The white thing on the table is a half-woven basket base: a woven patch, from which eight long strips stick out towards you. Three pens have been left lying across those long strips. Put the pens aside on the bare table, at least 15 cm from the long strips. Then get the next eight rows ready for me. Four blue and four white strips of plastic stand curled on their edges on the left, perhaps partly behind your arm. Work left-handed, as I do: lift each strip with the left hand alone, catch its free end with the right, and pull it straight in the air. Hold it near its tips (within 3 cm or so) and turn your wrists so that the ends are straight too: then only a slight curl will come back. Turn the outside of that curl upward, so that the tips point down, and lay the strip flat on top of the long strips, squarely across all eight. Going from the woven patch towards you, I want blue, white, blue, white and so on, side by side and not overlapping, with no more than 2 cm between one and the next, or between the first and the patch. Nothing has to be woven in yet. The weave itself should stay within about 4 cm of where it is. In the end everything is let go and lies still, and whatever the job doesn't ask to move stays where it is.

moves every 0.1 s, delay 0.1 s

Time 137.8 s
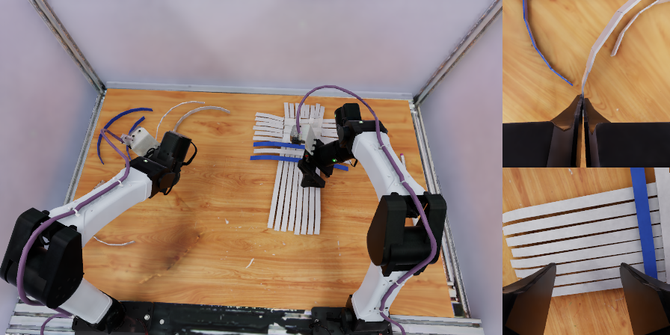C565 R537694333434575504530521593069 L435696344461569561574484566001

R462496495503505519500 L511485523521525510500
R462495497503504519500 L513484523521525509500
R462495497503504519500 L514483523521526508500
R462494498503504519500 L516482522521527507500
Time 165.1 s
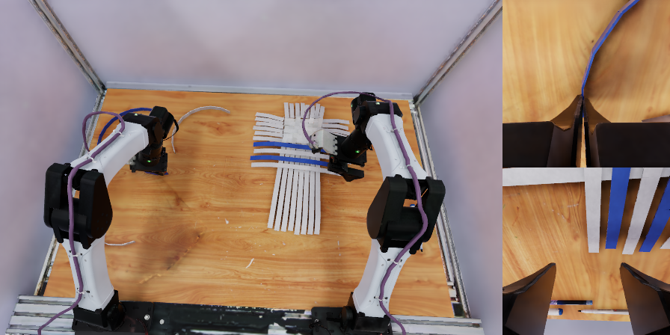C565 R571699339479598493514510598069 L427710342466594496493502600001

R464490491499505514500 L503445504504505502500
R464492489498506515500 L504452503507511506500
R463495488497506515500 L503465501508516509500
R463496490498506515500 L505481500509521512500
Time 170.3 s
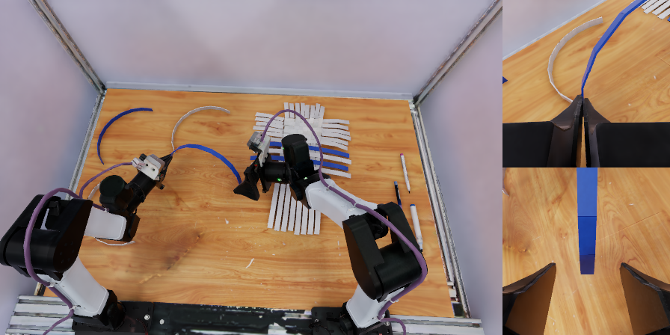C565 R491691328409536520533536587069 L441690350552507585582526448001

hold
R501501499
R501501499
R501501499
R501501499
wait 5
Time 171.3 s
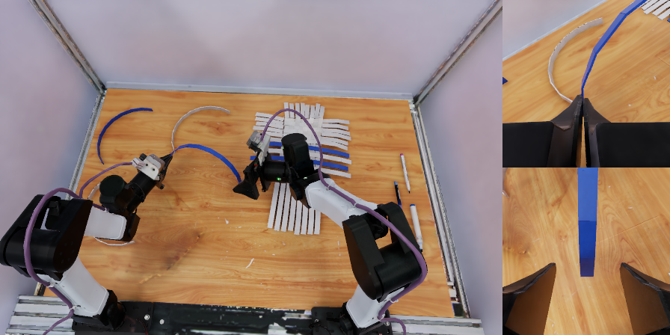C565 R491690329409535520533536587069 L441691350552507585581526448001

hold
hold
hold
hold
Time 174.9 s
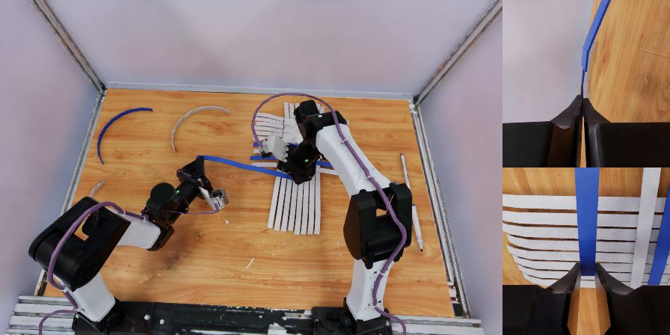C565 R534697330469594490517516597014 L468689346555515582513596473001

R573494480489499469490 L465504515504476517500
R580493481489498464490 L468504514505475521500
R575493479488499468490 L463505514503475517500
R571492479488500470490 L460506515502475514500
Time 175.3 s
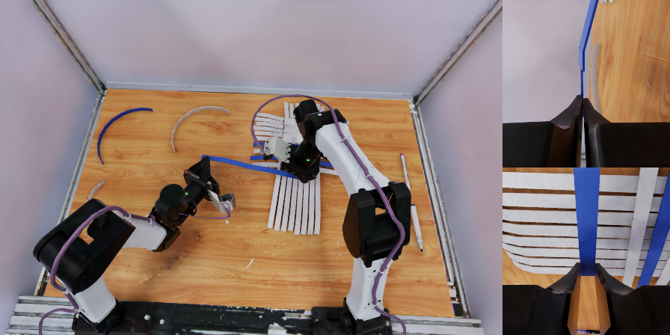C565 R538698331477597490516514598014 L472689345553517583503598478001

R574491480489499467490 L463506514503475517500
R572491480489500469490 L461506514503475515500
R570490479489500470490 L459505514503475512500
R574490481490499467490 L463506513503474517500
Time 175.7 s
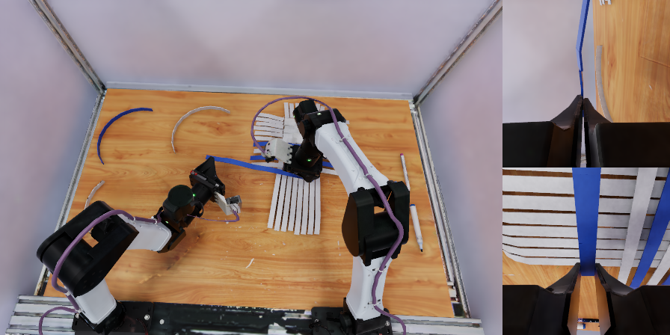C565 R542698331485598490515512598014 L475688344552519584493598482001

R572489481490499468490 L461508513502474515500
R570489481489500469490 L459507514502474513500
R574489482490499466490 L462509512503474517500
R570489481490500468490 L460510513502474516500
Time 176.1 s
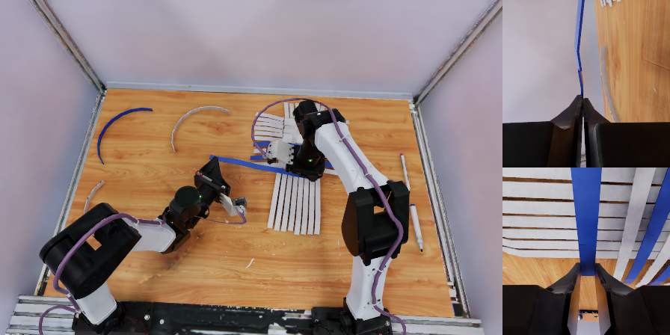C565 R545698332490599491514511598014 L477688344550520584487598485001

R570488481490500469490 L459509513502474514500
R573487483491499466490 L462508512503474518500
R570488482490499468490 L460508512502474516500
R577488482490500469490 L467509513502474514500
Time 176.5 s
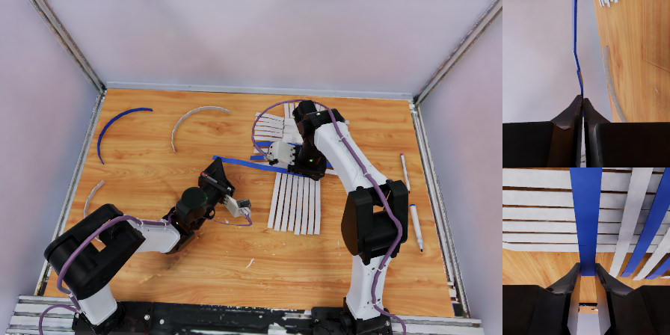C565 R548698333499600492512508599014 L481688343547522586477597488001

R572489480489501472490 L462510514501475511500
R577489480489502474490 L467511515501475509500
R573490479489502476490 L464511514500476508500
R570490478489502476490 L461510514501476507500
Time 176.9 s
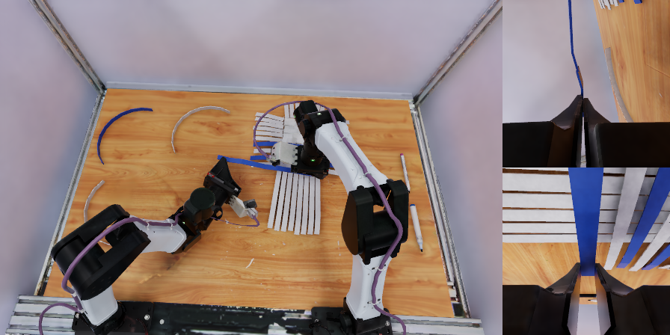C565 R551698334503600493512507599014 L484688344545522586474596489001

R574490477489502477490 L465510513500476507500
R570488478490502477490 L461510514501475507500
R569487478490502477490 L461509514501475506500
R574485479490502477490 L465509515501476506500
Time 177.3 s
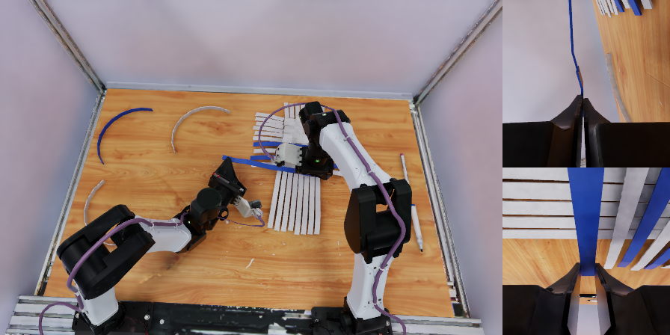C565 R555700333503600492512508599014 L487688343545523586473596489001

R571484479491502477490 L461509515501475506500
R569484479490503477490 L460509515501476506500
R574484478490503477490 L465510514501476506500
R571483478491503477490 L461509515501475506500
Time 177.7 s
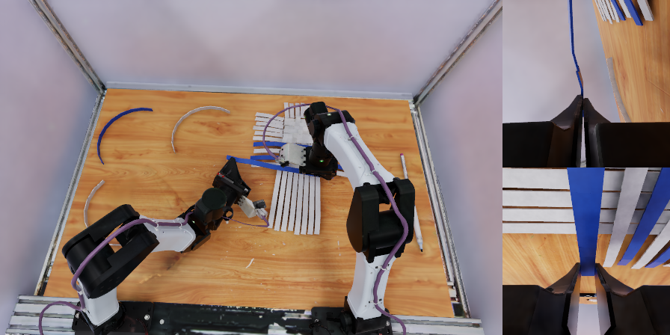C565 R557700334503600492511508599014 L489688344545523586473596489001

R570483478491503477490 L460509515501475506500
R574483478491503478490 L464510515501475506500
R570481479492503478490 L461509515501475505500
R569481479492503478490 L460509516501475505500
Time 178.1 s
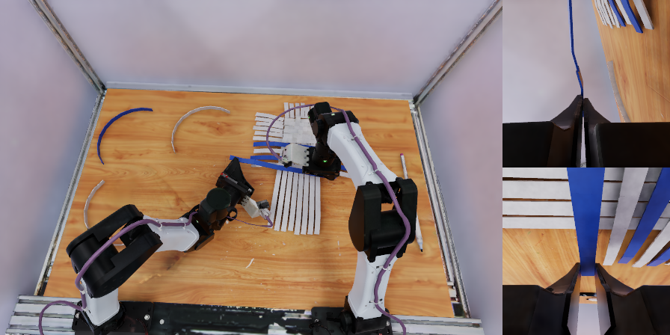C565 R560701334503600491511508599014 L493688344545523586472595489001

R563486482493503483490 L471512514500479502500
R558490485495503489490 L483514513500482498500
R557490486495503489490 L484514513500483497500
R551495487496503495490 L492517510500486494500
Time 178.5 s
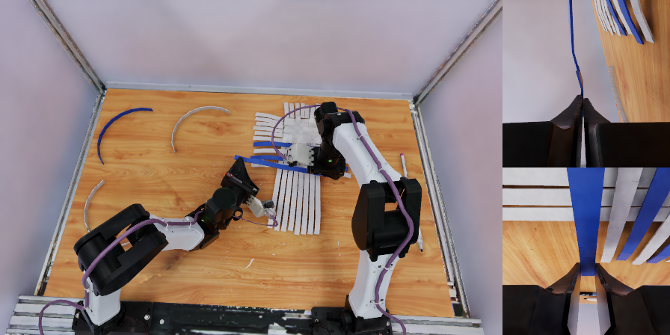C565 R564702334503600491511508599014 L496689344546523586473596489001

R541497490497502499490 L494516509500488492500
R536499491498503502490 L499515509500489491500
R533496491498503500490 L496512508500490493500
R526498491498502501490 L496511507500491492500
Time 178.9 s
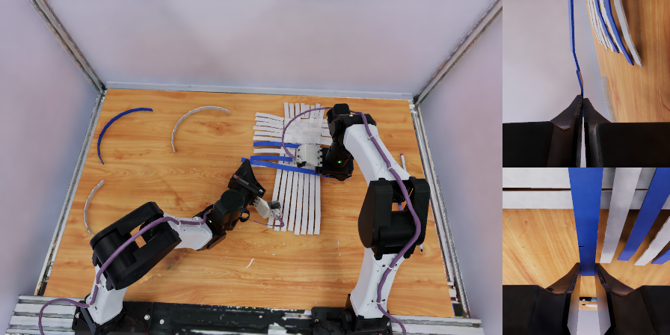C565 R568704334498600491511509599014 L500693344547522585478597487001

R521499492498502502490 L497512506500492491500
R519501492498502503490 L499515505500493491500
R517501491498502504490 L501516504500495491500
R516501490497501503490 L502512503500496492500
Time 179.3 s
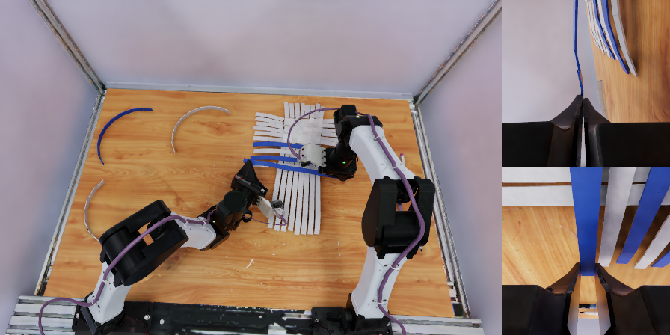C565 R569706335493599493511508599014 L502695345547520586484598486001

R514501490497501503490 L501511503500496492500
R513502490497501503490 L502510502500496492500
R512504489497502504490 L502512502500497492500
R511505489496502505490 L502515502500497492500
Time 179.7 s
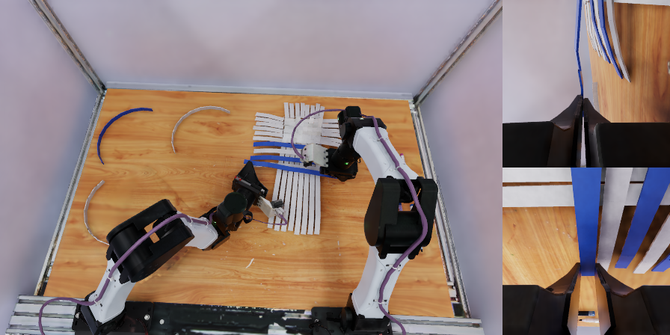C565 R570708336488599494511507599014 L502697345547518586489598485001

R511503489496501503490 L501513502500497493500
R511500489496501502490 L501509502500497494500
R511500488495501501490 L501506501500498495500
R511499488495501500490 L501505501500498496500
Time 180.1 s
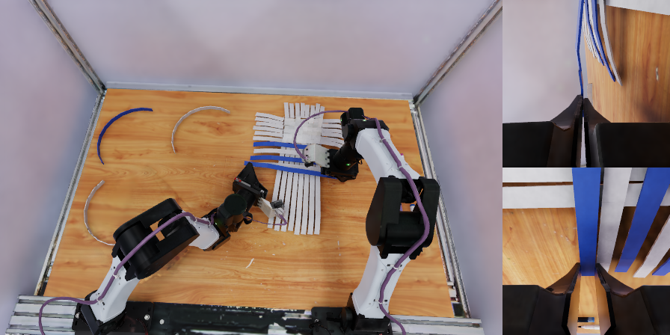C565 R570709336485599495511506599014 L502700345547517587492599485001

R511499488495501500490 L501505501500498497500
R511499488495501500490 L501506501500498497500
R510499488495501500490 L500505501500498498500
R509499490496501499490 L498505501
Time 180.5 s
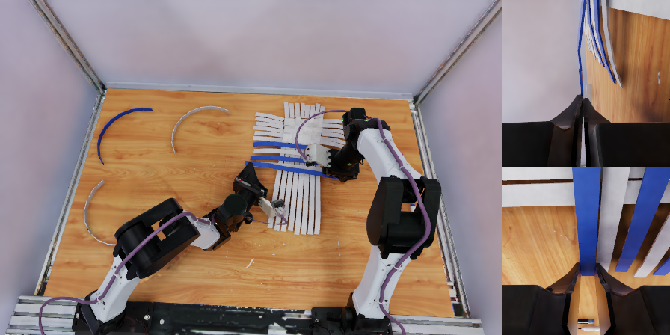C565 R571709336483598495511507599014 L503700345548515587495599485001

R507499491496500498490 L497503501
R504500494497500498490 L496501501
R503500496 L495501502
R503500496 L495500502
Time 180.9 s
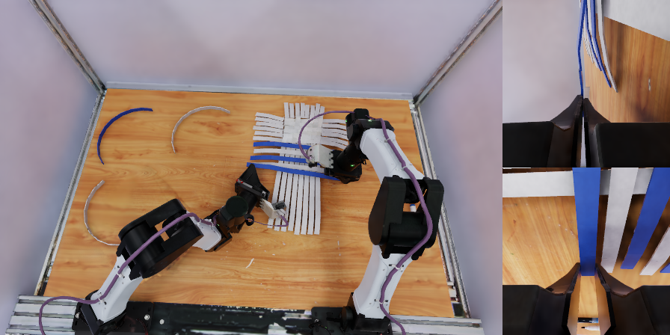C565 R572709334483598493511509599014 L504701344548515586496599485001

R503500497 L495500502
R503500497 L495500502
R503500497 L496500502
R502500498 L496500502
R502500498 L496500502
R502500498 L496500502
R502500499 L496500502
R502500499 L496500502
R502500499 L496500502
R502500499 L496500502
R502500500 L496500502500498500524
R502500500 L496500502500498500524
L497500502500498500520
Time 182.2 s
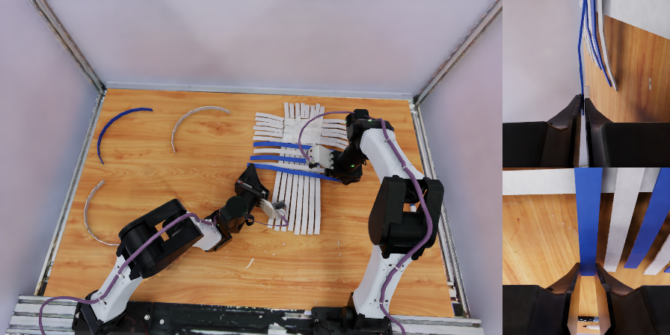C565 R575709332489599490512512599014 L500700346542515589496599485023

R492501505503501504490 L509501497500505500500
R487501507504501507490 L518501492499509500500
R487501508504501507490 L519501492499510499500
R487501507504501507490 L517501493499509500500
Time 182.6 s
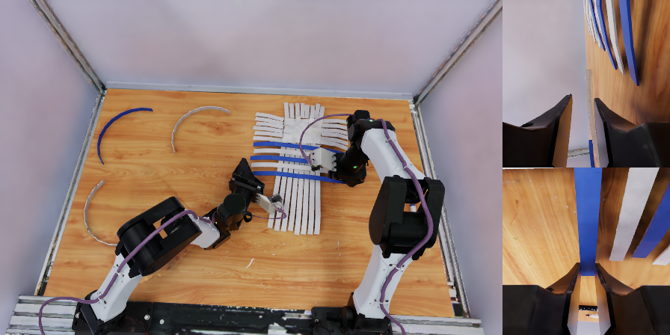C565 R576709331490599489512512599014 L498700348538515591496599486024

R488501506503501506490 L514502489496508499500
R491500504502500504490 L510503485493506500500
R494499502501500503490 L500502479488504500500
R498499501 L491497475484502499500
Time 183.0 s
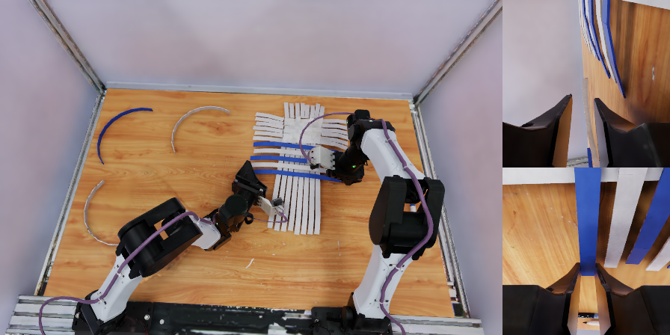C565 R574709333486599492512510599014 L501702345543518588495598482024

L474482476481500497500
L463470480480498494500
L460477489481492491500
L461491497482487490500
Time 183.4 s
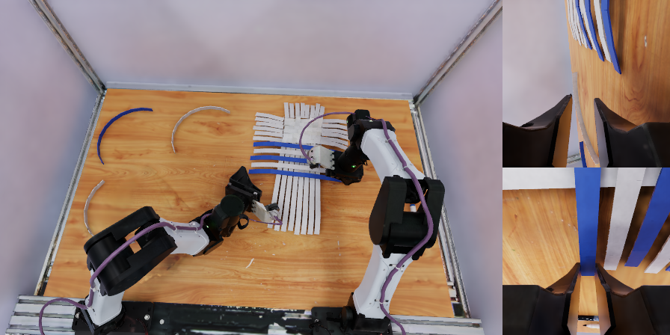C565 R573709333484598492512510599014 L495693338546530584498594467024

L464510503482482490500
L466521503481480490500
L467513506484477488500
L469501511487475486500
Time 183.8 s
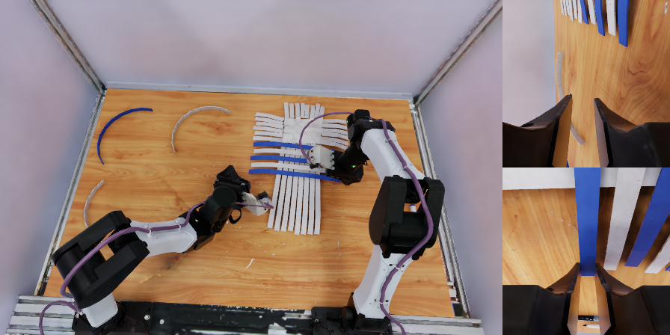C565 R573709333484598492512510599014 L487697339537540584510588453024

L469493514489474484500
L469492513490473484500
L468492512490473484500
L468491511490473484500
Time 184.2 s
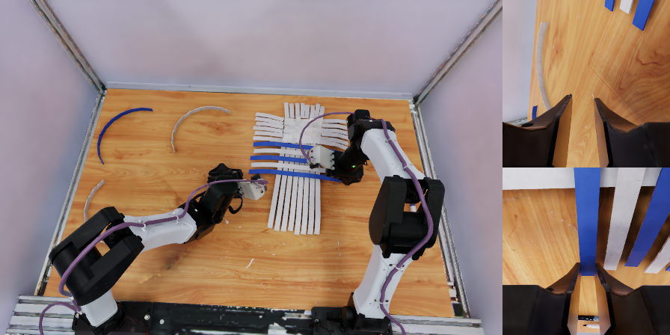C565 R573709333484598492512510599014 L480699344522548585533578447024

L468491510490474484500
L467491510490473485500
L468491509490473485500
L468491508490474485500
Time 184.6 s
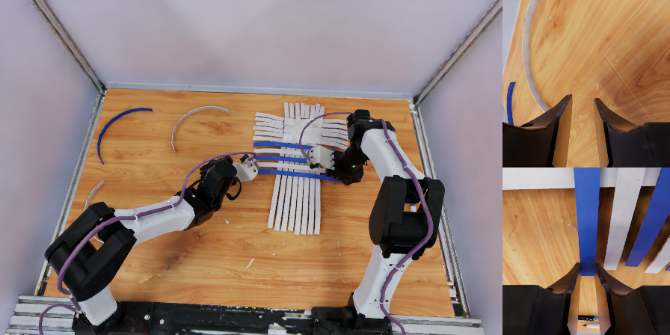C565 R573709333484598492512510599014 L474699348511554583552568449024

L468493507490474485500
L467497505489474486500
L468498505489474486500
L470499505488475486500
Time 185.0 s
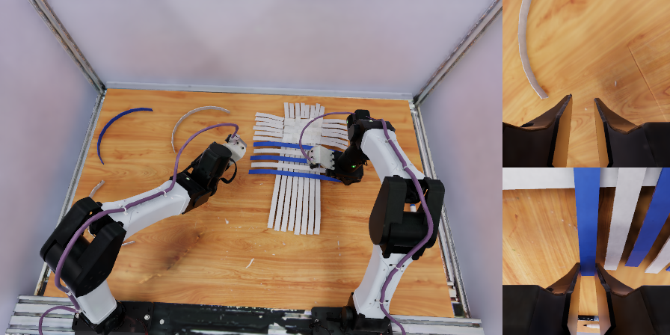C565 R573709333484598492512510599014 L466697352500561579572555457024

L471504504487475487500
L471509502485476487500
L471514500484476488500
L470515498483477488500
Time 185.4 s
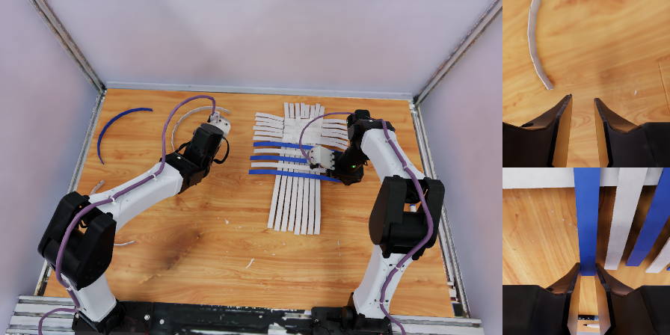C565 R573709333485598492512510599014 L460695357492567574587541472024

L471513498484476487500
L472511498484476487500
L473511498485476487500
L473511497484477487500
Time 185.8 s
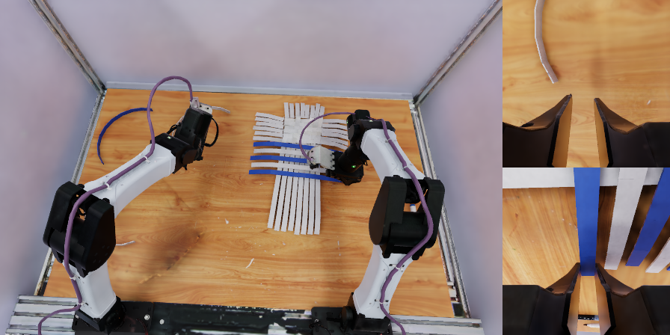C565 R573709333485598491512510599014 L452696360487577563596527488024

L473512496484477487500
L473511496483477487500
L480509493487483490500
L483509491487484491500
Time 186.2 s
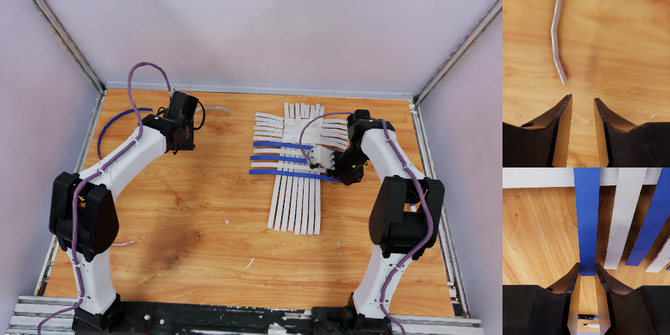C565 R573709333485598492512510599014 L445697364485584552599513507024

L485509489487486492500
L485507493488486492500
L487506493490489494500
L485507491491489496500
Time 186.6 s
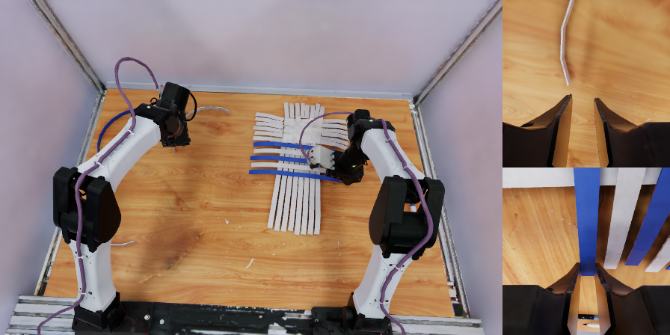C565 R573709333485598492512510599014 L443698365487589543598506518024

L487506491491490496500
L488505494491490495500
L486505495491490495500
L484505495491490495500
